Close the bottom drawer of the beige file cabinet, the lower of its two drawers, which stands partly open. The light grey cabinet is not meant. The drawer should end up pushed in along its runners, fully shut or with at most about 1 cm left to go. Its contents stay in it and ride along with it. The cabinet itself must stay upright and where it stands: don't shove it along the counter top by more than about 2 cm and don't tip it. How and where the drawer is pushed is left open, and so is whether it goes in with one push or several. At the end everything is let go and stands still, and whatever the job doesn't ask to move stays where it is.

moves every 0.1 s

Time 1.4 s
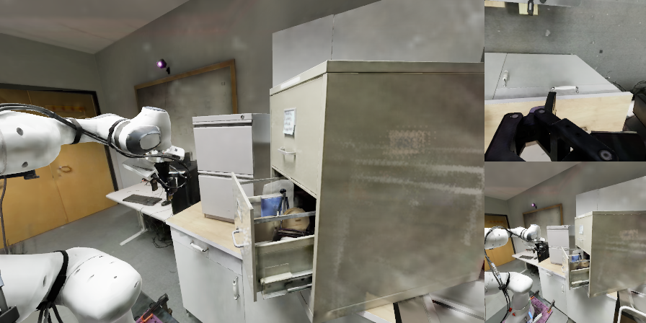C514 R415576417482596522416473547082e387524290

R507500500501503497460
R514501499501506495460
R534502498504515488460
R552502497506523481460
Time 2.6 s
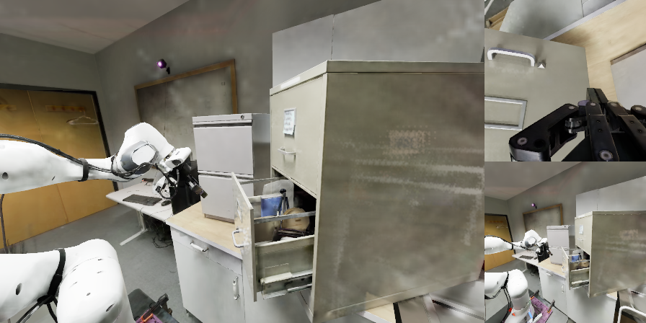C514 R459577418552582526458498591000e360533302

R580500498505525477500
R575500502504518484500
R559500504502510491500
R546500507502505496500
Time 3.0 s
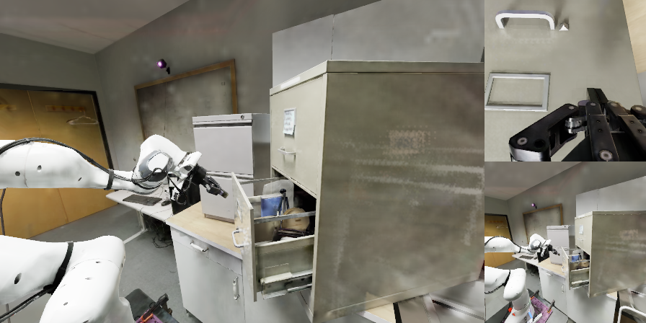C514 R481577418572568515479500598000e353531323

R530498508501502498500
R520497509
R515496508
R513496506
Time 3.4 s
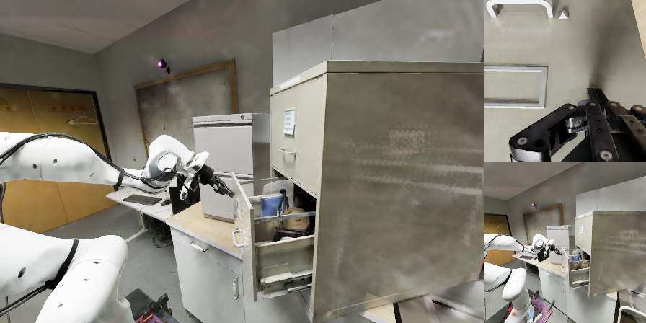C514 R488578419572568515480500598000e357527328

R514496505
R516496505
R526496506
R535496508
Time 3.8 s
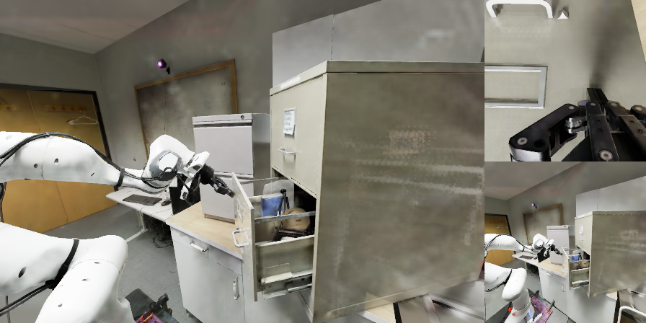C514 R489578419572568514480500598000e358526330

R551496511
R565496514
R575496515
R580496516
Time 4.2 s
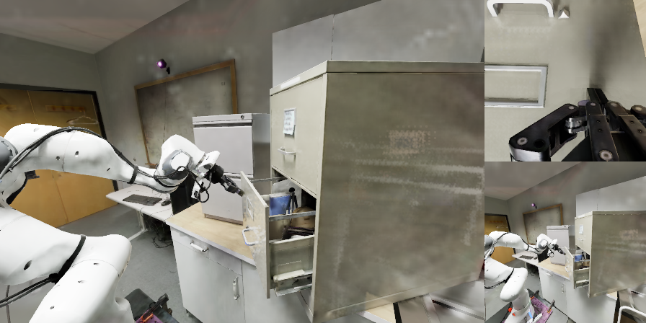C514 R500578422573567513481501598000e365521338

R582496517
R582496516
R579496516
R577496515
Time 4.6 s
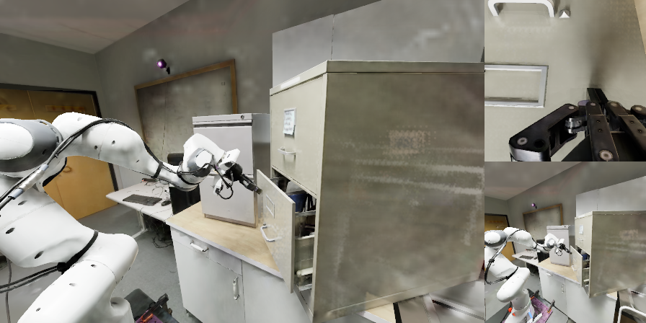C514 R518578425573567513481502598000e380515349

R567496513
R557496511
R544496509
R533496507
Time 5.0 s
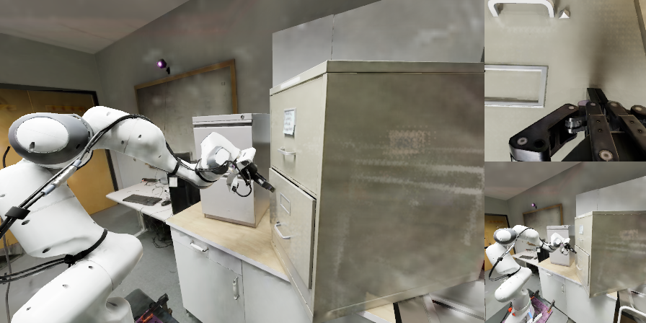C514 R532578428572568513481501598000e393512353

R525496505
R521496504
R519496504
R500500500500500500500
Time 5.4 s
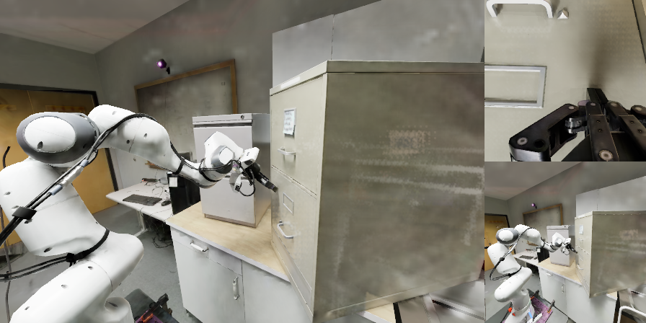C514 R534578429572568513481501598000e396511353

hold
R495499499
R495499498
R496499498
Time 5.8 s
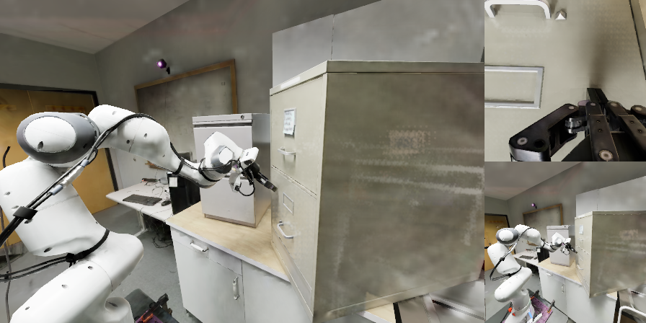C514 R533578430572568514480501598000e396511353

R497500496
R498500495
R498500495
R491500493
R483500492
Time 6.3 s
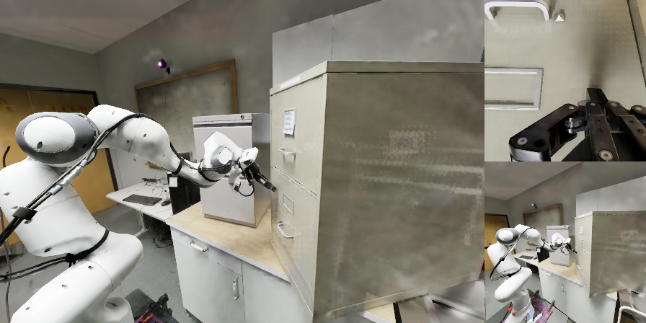C514 R532579430572568514481500598000e395511352

R467495490499500499540
R453491487498500499540
R446484483498500498540
R444479480497501498540
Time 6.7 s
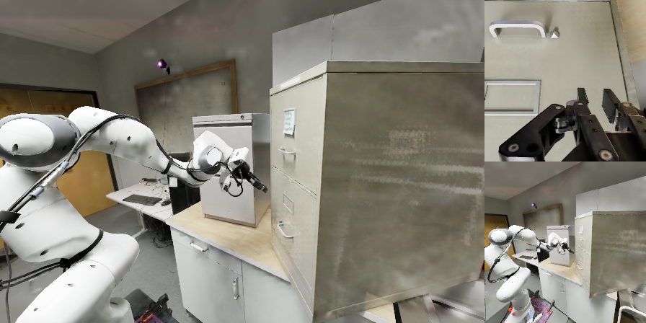C514 R521577429570569516480498598026e386513348

R453480480497501497540
R462483481497501498540
R477491484497501498540
R489497487497501499534
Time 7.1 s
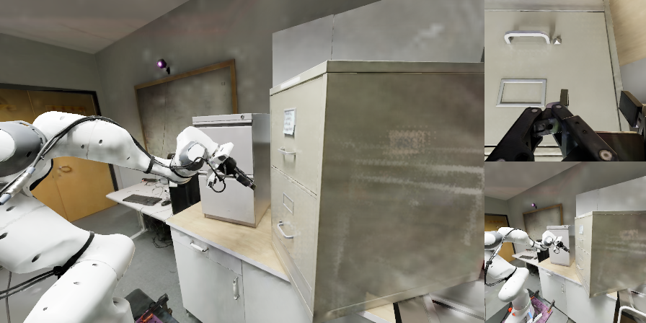C514 R510572426572568515481499598062e374516343

R496501490497500500525
R499502492498500500516
R500502493498500500507
R499501495
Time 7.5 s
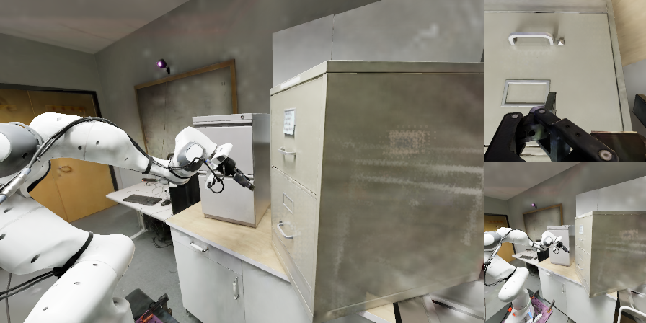C514 R509572425572568514481500598082e372517342

R499500496
R499499497
R499499497
hold
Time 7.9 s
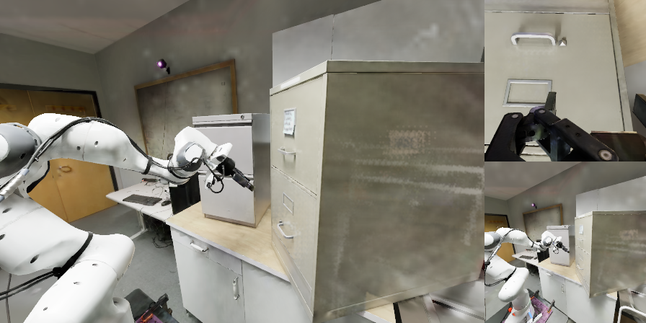C514 R509572424572568514481501598082e372517342

hold
hold
hold
hold
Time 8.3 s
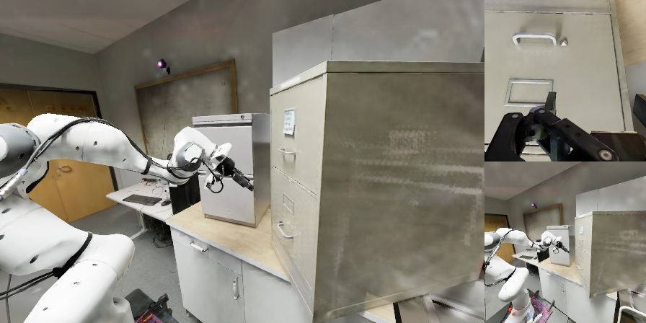C514 R509572424572568513481501598082e371517342

hold
hold
hold
hold
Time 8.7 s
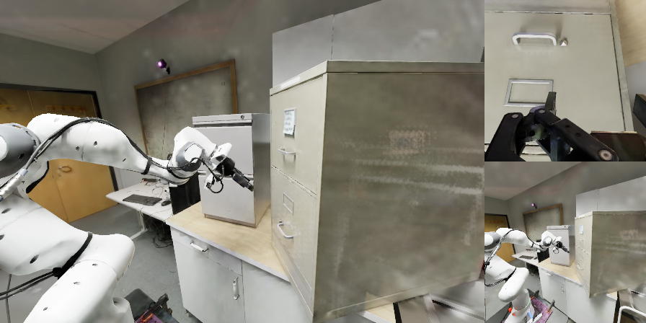C514 R509572424572568513481501598082e371517342

hold
hold
hold
hold
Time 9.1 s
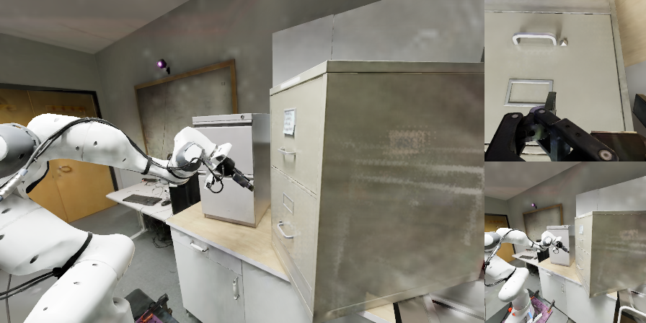C514 R509572424572568513481501598082e371517342

hold
hold
hold
hold
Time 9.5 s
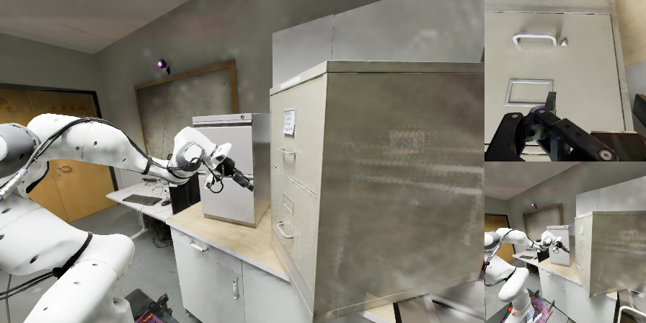C514 R509572424572568513481501598082e371517342

done
